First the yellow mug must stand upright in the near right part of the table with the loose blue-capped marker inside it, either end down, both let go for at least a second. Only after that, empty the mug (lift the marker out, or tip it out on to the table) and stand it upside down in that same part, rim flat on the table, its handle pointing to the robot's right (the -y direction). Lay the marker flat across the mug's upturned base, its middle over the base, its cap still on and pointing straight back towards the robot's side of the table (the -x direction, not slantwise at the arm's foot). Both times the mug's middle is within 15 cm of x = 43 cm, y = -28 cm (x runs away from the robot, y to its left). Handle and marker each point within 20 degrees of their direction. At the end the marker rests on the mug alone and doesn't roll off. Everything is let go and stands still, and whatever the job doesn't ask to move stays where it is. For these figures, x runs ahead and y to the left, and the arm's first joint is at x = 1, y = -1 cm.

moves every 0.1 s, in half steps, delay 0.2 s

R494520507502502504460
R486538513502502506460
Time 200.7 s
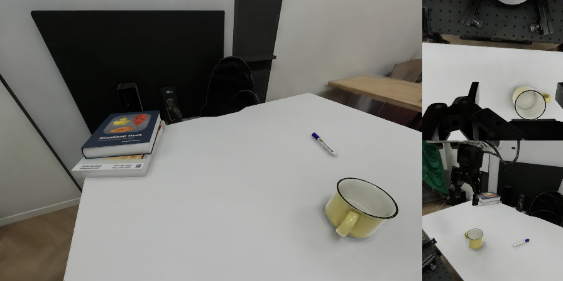C535 R612508290512597480412501452088e651418196

R472582527506504513460
R460616534505506517469
R453646542505508522479
R447662544504510524488
R445664545502508525500
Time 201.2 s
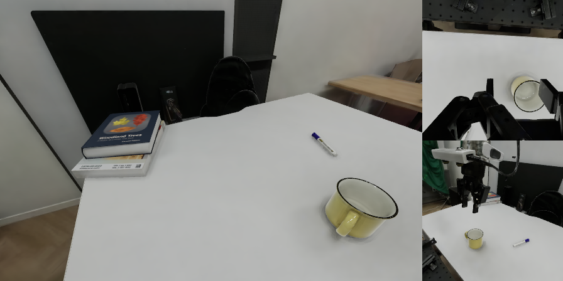C535 R606524297502599487411496455046e648414205

R448660546502508525500
R451650547502506521500
R455642548502506519500
R457626547502504514500
R461614547500504511500
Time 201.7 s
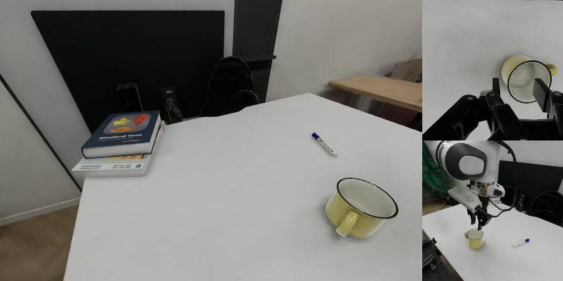C535 R597549304487599491410484459044e640409226

R469586544501502506500
R474562542
R484536533
R491518525
R495506518
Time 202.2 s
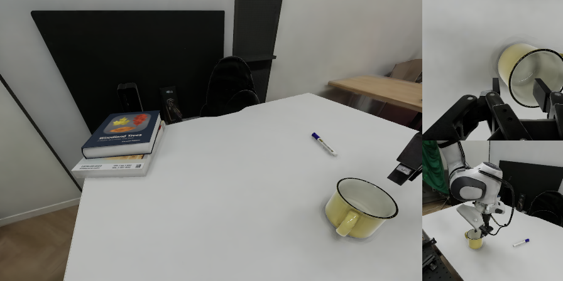C535 R591565309482598491410480461044e627410247

R497498512
R498496510
R499496509
R499498507
hold
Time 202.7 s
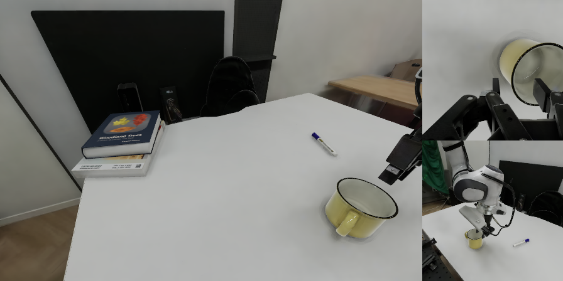C535 R591566310482598491410480461044e625411250

hold
hold
hold
hold
hold
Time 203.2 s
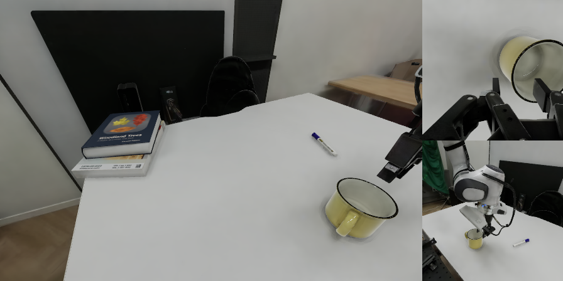C535 R590566311481598492410480461044e624411251

R499510498
R497520499
R493542499
R487560499
R484566498
R484568498
R487552501
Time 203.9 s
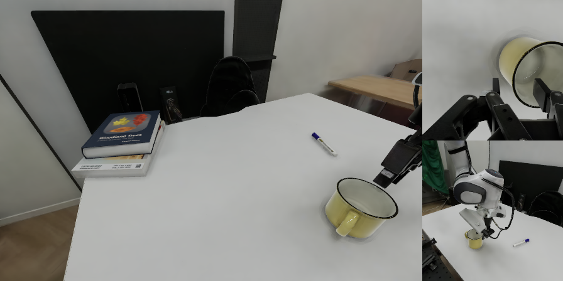C535 R589571310480598492410478461044e621413255

R491536504
R495518504502498499460
R496506506502500499460
R497500503501500502460
R496498502501500502468
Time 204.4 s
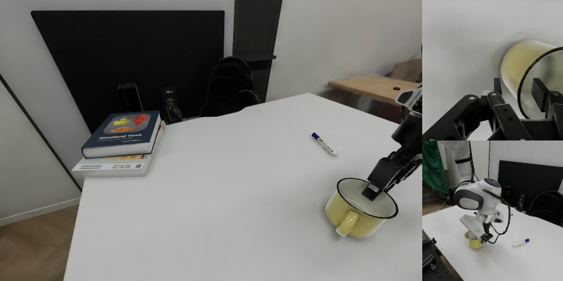C535 R588578310482598491410480461032e614417261

R498498501501500502477
R500498500500500500486
R502494499500500500492
R502488499500500500492
R504470498500500500492
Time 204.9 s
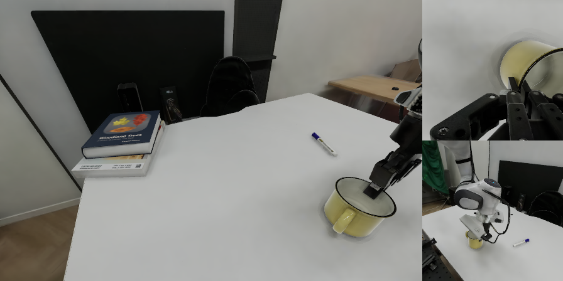C535 R587578310481598492411479460008e614417261

R503454497
R503444497
R502438490
R501448482
R499460478
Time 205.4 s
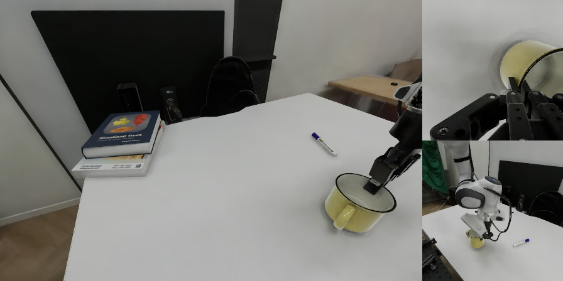C535 R588575312483598493411481459008e616416260

R501470478
R500476480
R500480480
R499480483
R498480486
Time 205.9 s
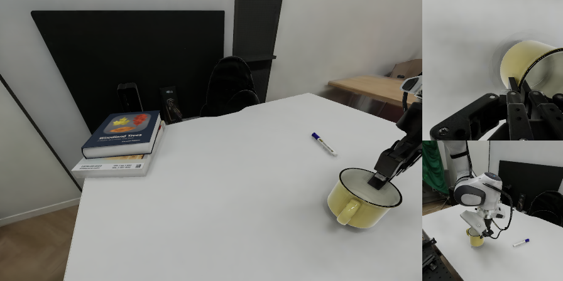C535 R588573311482598492411480459008e619414256

R496482491
R497488493
R497496497
hold
R501506502
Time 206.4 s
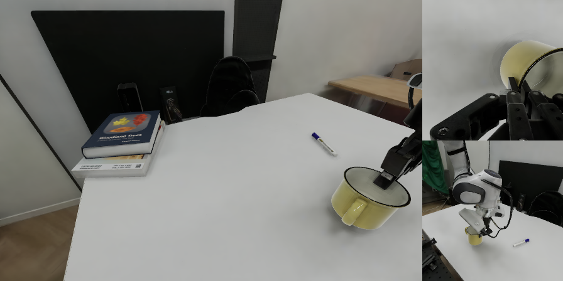C535 R588570309481598492411479460008e621412254

R502506504
R502506504
R502506504
R500506504
R500506504
R500506504
R500506504
R500504504
R499502507
R497500508
R499500507
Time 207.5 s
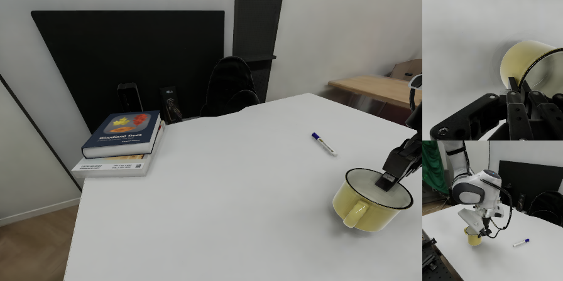C535 R588570309481598491411479461008e621412254

R513498520502506499492
R529496533502510499492
R560490568501520497492
R584486594501530497492
R607482617499538498492
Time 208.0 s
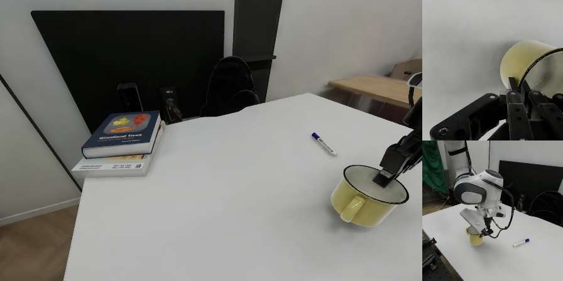C535 R591570313481598493409480464008e622413255

R617482624497540499492
R622486626496542500492
R621492624496544500492
R622500622496544500492
R623506619496546500492
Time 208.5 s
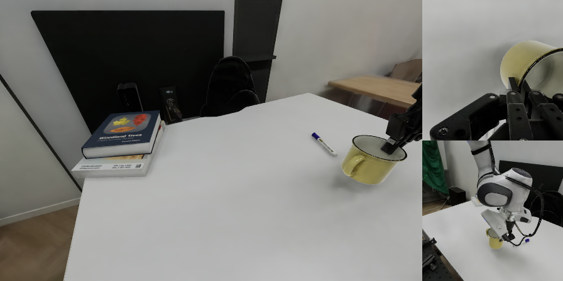C535 R613566337481598500403481488008e625415262

R624510616494546501492
R625510618494548502492
R622512617495548504492
R620514618496548506492
R603528604496544506492
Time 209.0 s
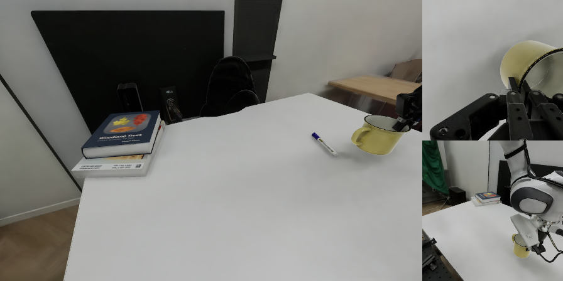C535 R641565361482598506404482520008e628422275

R587540591498538505492
R557556567498528505492
R531564547495520504492
R508558529496514506492
R495548519498508505492
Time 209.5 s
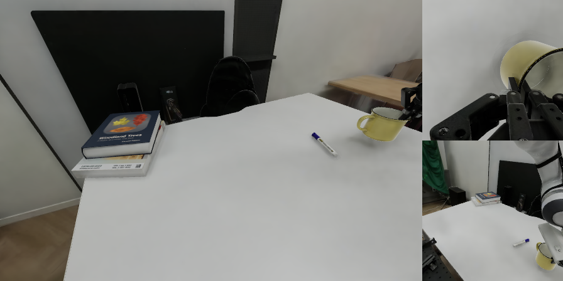C535 R657571373483598509409481537008e630429286

R488532514499506507492
R489522509501504506492
R492512508501504506534
R493506505502504504534
R493504503502502504533
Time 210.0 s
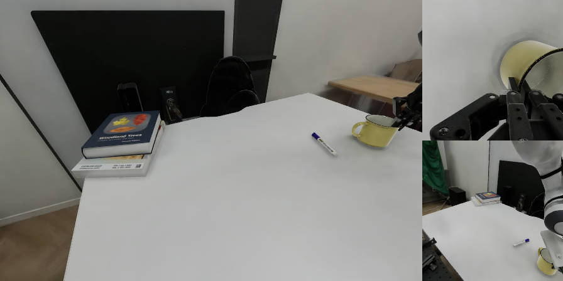C535 R658577375483598508410481540009e630435292

R491504499500502504523
R493496494500502504515
R496484491500502504506
R502458488
R505432487
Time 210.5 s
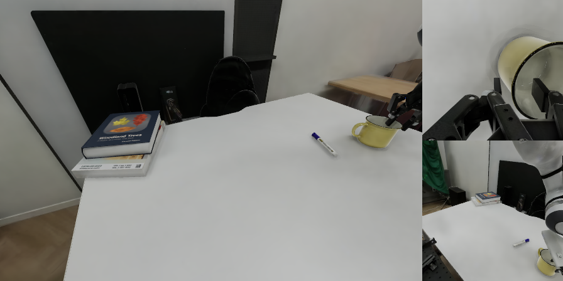C535 R658577377483598509410481540041e631434291

R505428482
R503432477
R496456471
R493478468494500502500
R490494467494500501500
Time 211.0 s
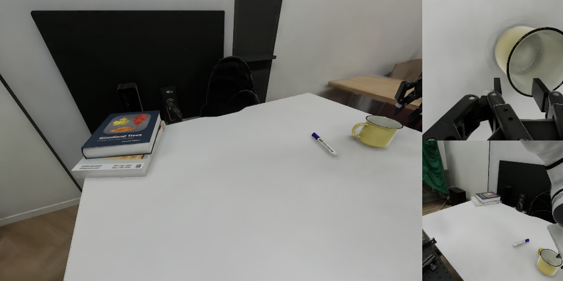C535 R660566379482598511411479540041e632431288

R491500469494500501500
R492502471494500501500
R493500473
R492498477
R494496485
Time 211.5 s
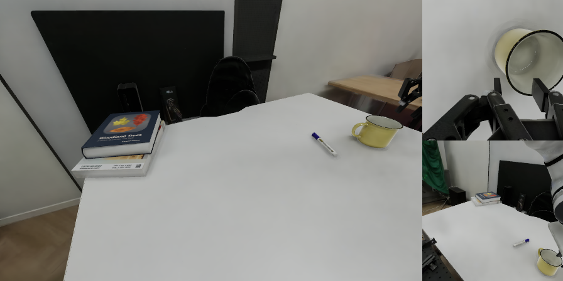C535 R660566376482598509411479541041e632429286

R496494491
R498496496
hold
hold
hold
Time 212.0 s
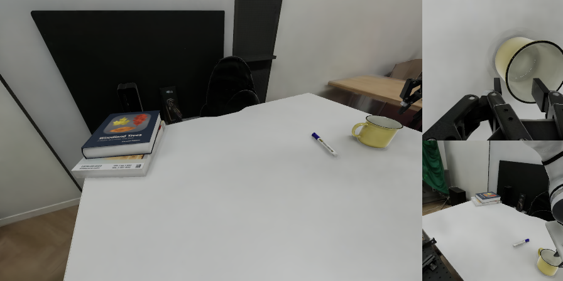C535 R659565374481598508411479541041e632428285

hold
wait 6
R481502506495496498540
R458500509490490498540
R413498520482480493540
R379494532475472491534
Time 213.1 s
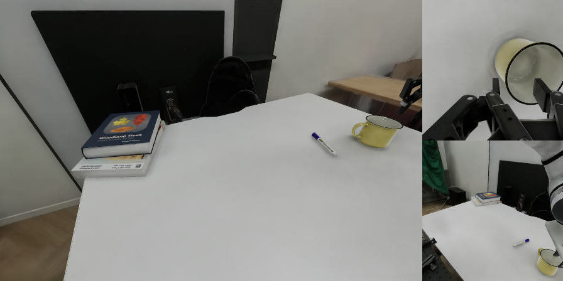C535 R657565374481598506410481539054e630428285

R352496542468466487525
R340500549465462485517
R348514550465462485508
R357526553465462485500
R382558549467466488500
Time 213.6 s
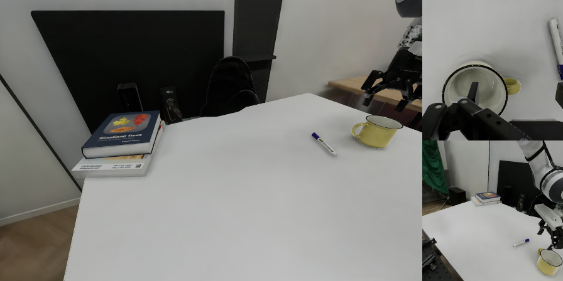C535 R629561376488598483403492521088e622433289

R401586547467468490500
R423608544472474495500
R438620542475478498500
R455604537482484499500
R467582534487488501500
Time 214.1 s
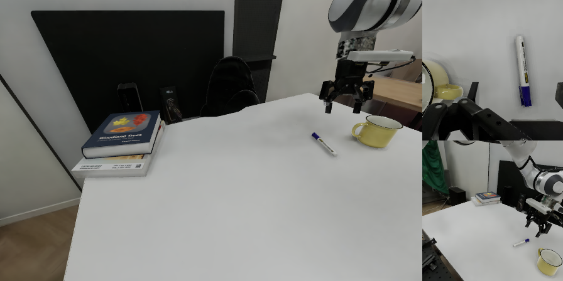C535 R608574380501592461400501500088e612452300

R480548530493494503500
R487524525
R492508521
R491504515
R490506511
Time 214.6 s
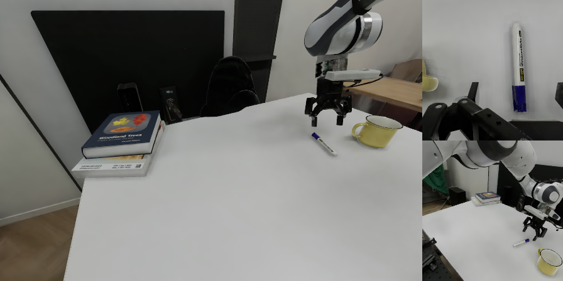C535 R606581383504591458400502497088e611464305

R490510507
R492512506
R495510504
R499506503
hold
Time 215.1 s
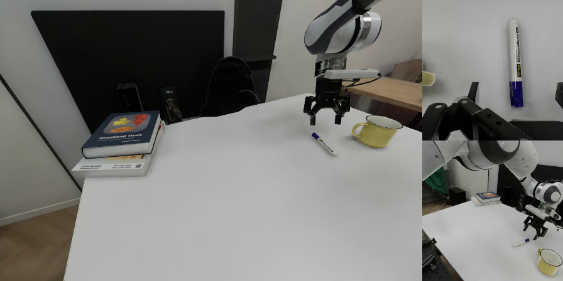C535 R605582384501590457400500497088e612465306

hold
hold
hold
hold
R499506492
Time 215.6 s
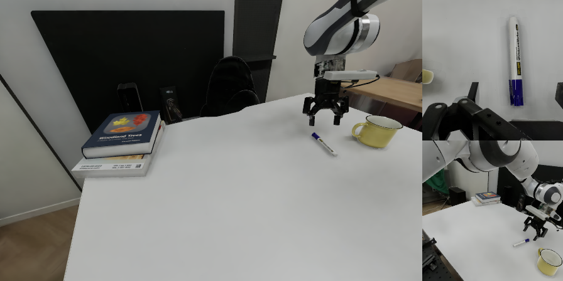C535 R604582384501590457400500497088e612467306

R498514486500498500500
R494532472500494500500
R494550461502492499500
R493556457502492499500
R494556457504490498500
R497540468504492500500
R502524480504492500500
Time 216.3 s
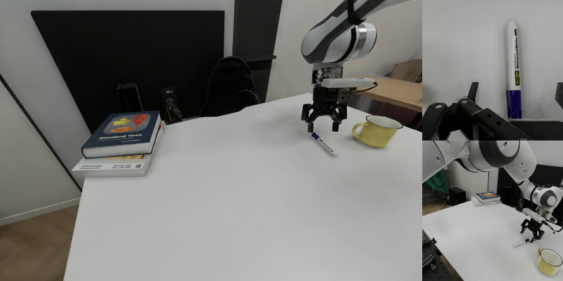C535 R603589379503590456400500495088e611467306

R506510489503494501460
R506502493503496501460
R507500495503496501460
R507502495503496501460
R507500495503496501460
